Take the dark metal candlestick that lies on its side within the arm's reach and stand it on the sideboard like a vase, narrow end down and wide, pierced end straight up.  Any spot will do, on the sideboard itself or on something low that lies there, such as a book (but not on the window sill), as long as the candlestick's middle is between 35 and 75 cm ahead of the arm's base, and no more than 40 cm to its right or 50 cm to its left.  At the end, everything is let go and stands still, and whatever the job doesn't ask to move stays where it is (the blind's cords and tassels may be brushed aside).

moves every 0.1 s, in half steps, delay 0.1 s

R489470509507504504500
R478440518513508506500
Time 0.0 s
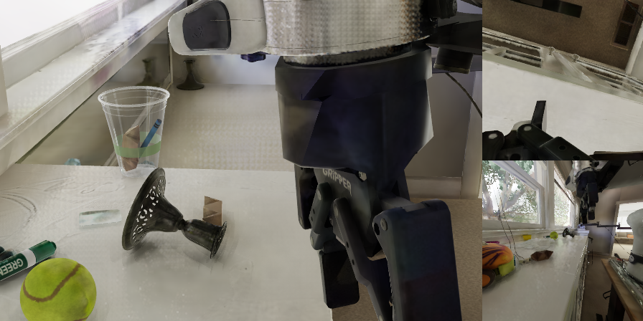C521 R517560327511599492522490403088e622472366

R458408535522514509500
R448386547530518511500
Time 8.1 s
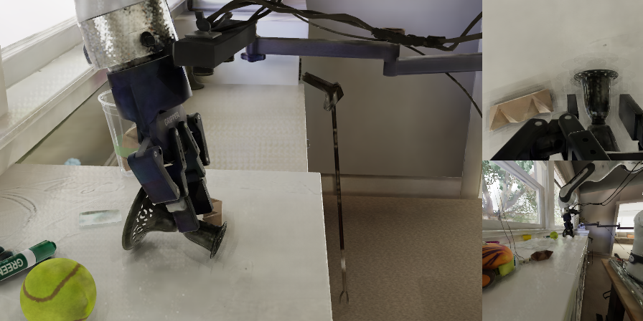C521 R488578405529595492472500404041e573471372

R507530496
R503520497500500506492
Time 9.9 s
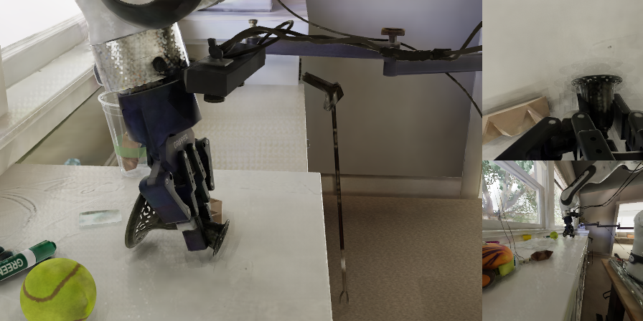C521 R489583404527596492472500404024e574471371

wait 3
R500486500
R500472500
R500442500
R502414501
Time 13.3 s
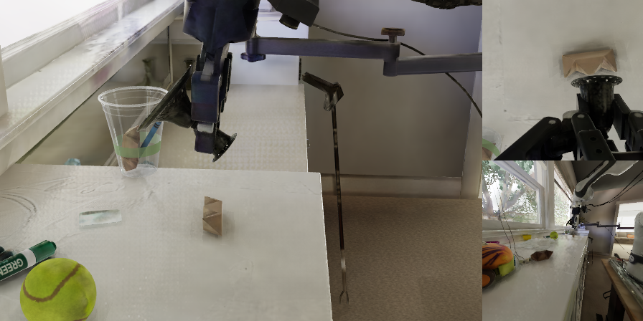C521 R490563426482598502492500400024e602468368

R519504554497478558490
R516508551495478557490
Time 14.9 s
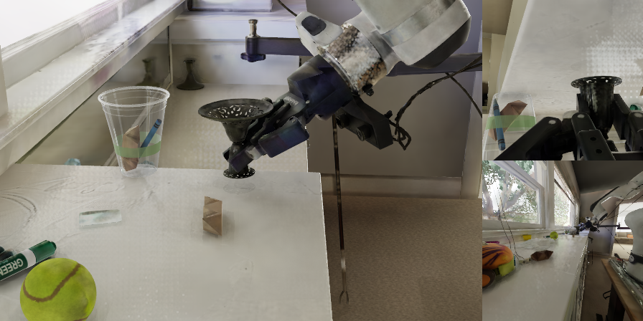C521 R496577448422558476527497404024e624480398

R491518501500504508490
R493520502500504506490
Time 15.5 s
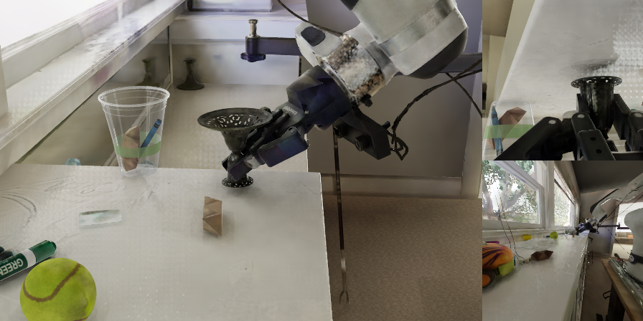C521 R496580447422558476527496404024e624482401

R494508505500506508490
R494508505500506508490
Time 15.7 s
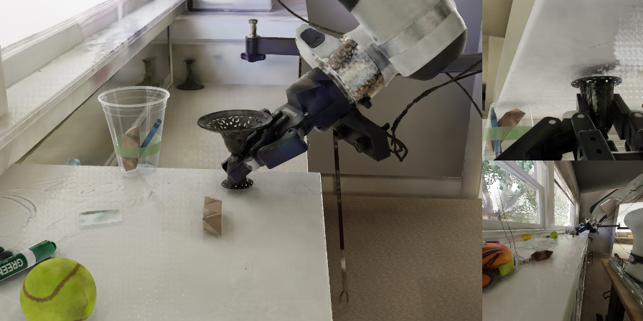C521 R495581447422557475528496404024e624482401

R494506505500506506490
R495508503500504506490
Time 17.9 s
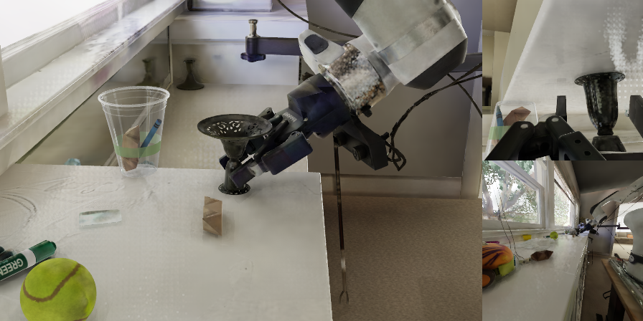C521 R495582448419554478525498403057e626484403

hold
hold
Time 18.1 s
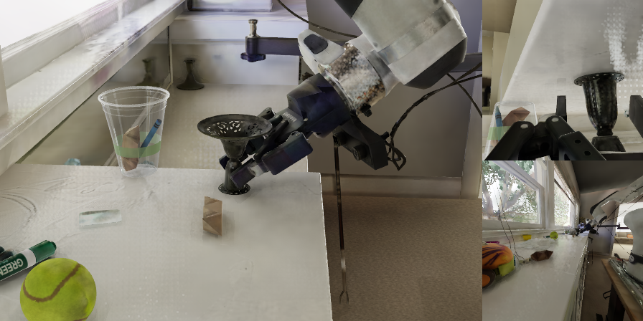C521 R495582448419555477525498403057e625484403

hold
hold
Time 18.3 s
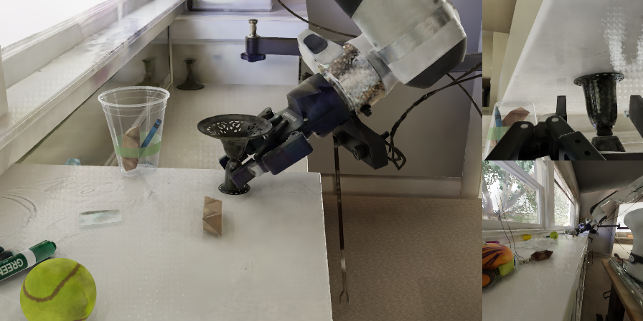C521 R495582448419555477526498403057e625484403

hold
R518490503
R533482508
R558464516500500500516
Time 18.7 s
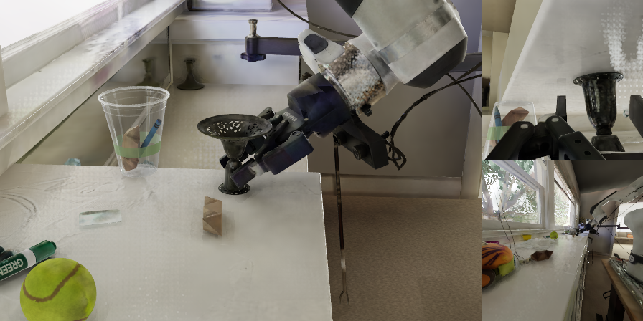C521 R495581448419555477526498403057e626484403

R578450520501502498516
R586440520499504498529
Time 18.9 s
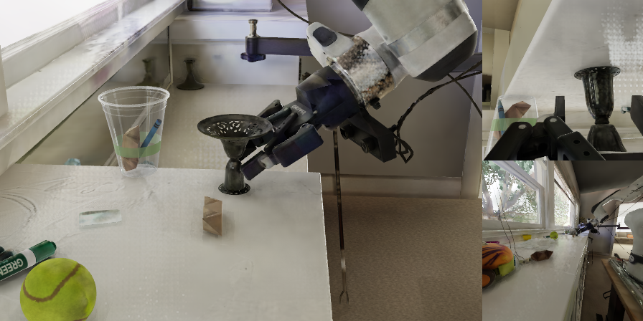C521 R499578450419554477527499404064e628483399

R589434517497504497520
R561456506497502497515
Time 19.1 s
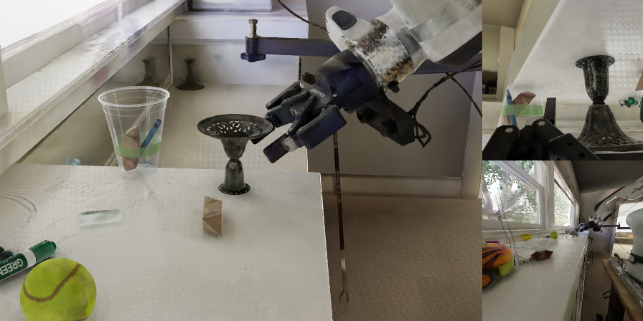C521 R506573452419554477527499404076e631482393

R534476498497502497510
R509490492
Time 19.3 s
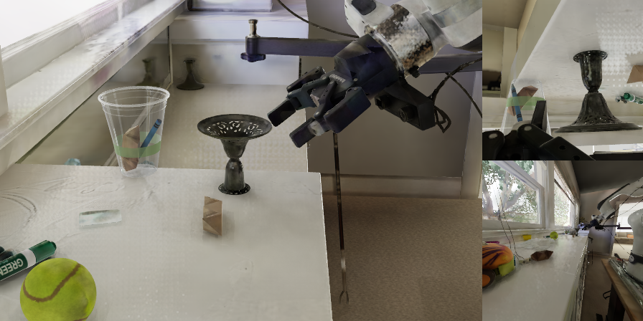C521 R511570454419555478526499404088e633481388

R497496489
R495498490
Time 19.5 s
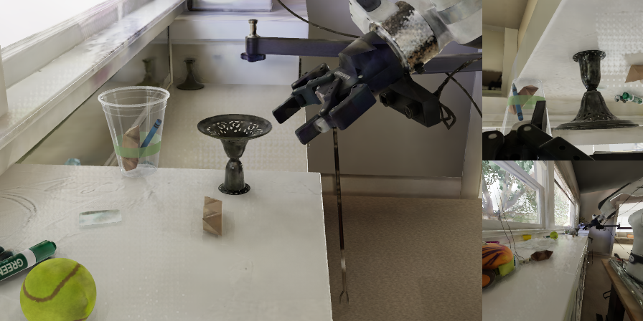C521 R512569454420555478526499404088e634481387

R497498491
R498500493
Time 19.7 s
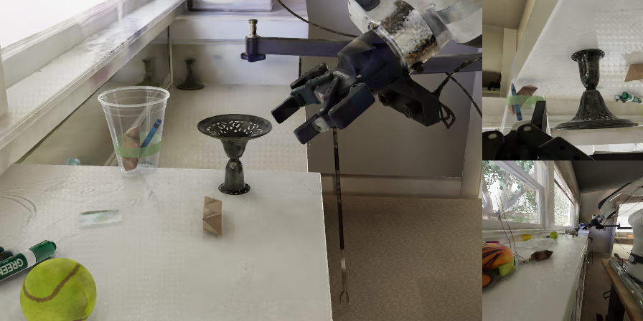C521 R512569453420555477526499404088e634481387

R499498496
hold
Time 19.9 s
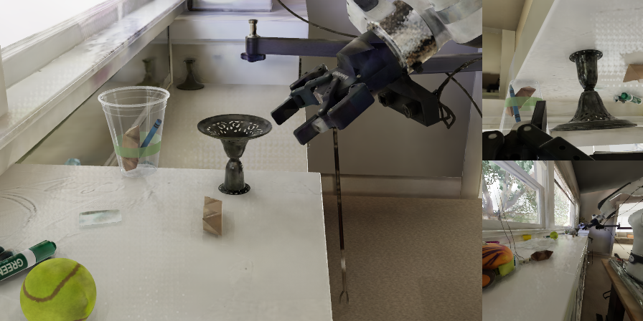C521 R512569453420556477526498404088e634481387

R500496500
R500496500
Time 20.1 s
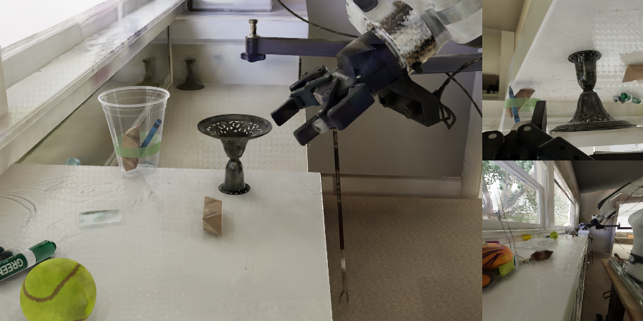C521 R512569452420556477526497404088e634481387

hold
hold
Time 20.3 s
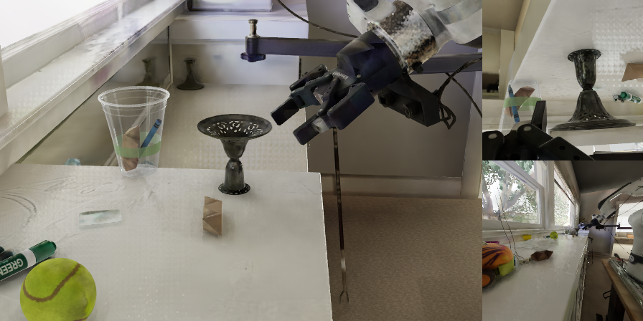C521 R511569452420555477526497404088e634481387

hold
hold
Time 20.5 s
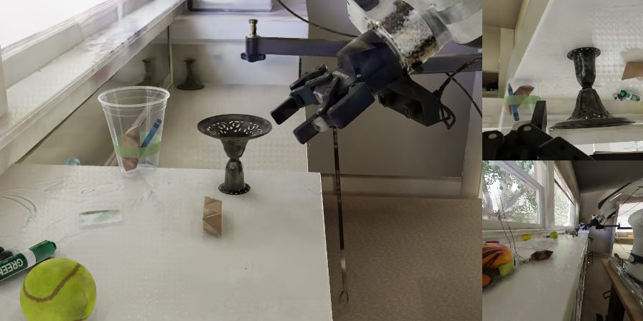C521 R511569452420555477526497404088e635482387

hold
hold
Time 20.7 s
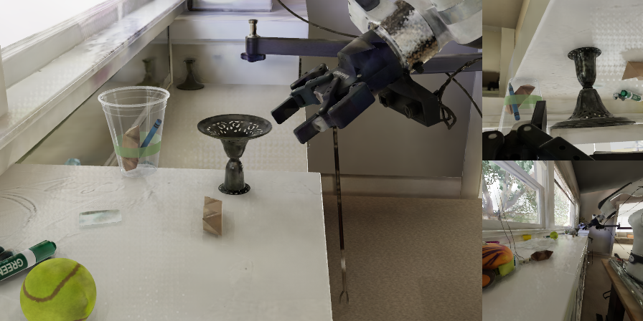C521 R512569452420555477526498403088e635482387

hold
hold
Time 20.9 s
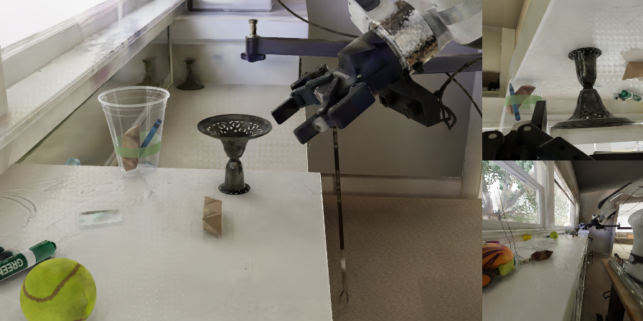C521 R512569452419555477526498403088e635482387

hold
hold
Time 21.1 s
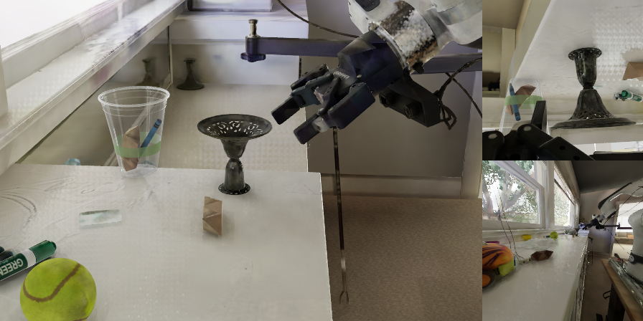C521 R512569452419555477526498403088e635482387

hold
hold
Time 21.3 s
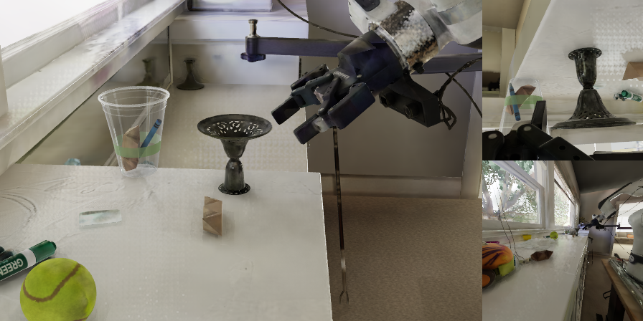C521 R512569452419555477526498403088e635482387

hold
hold
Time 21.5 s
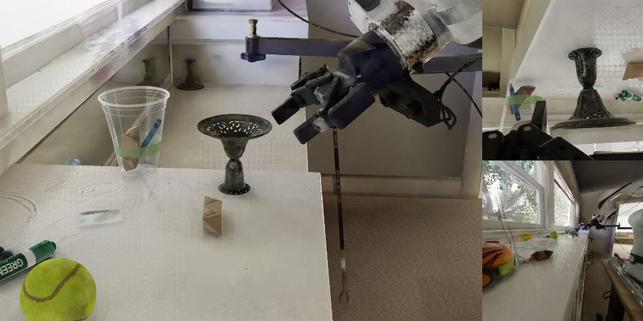C521 R512569452419555477526498403088e635482387

hold
hold
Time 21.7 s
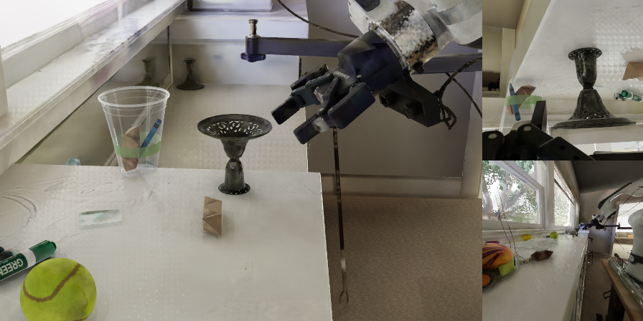C521 R512569452419555477526498403088e635482387

hold
hold
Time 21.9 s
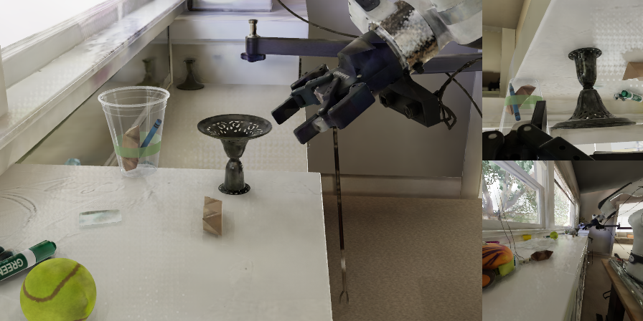C521 R512569452419555477526498403088e635482387

done
